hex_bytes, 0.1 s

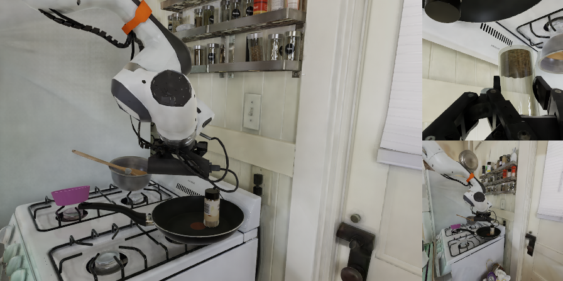R -74 200 777, -2 57 82, -100 -2 -1, 42. Camera 456, 1 19 98, 100 -4 0

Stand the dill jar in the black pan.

8697FD83A7F0812806F95
